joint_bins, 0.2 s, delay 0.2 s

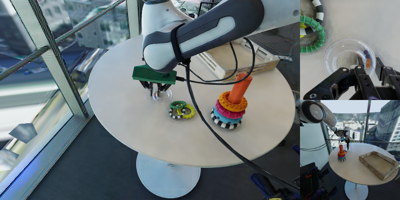R joints 20 59 1 -69 -2 128 62, 711 261 16, 1 0 -100, 64 77 1, 23. Camera 281 510 499, 61 -32 -72, -47 -88 -1

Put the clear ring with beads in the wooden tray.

128 127 128 127 128 128 128 1
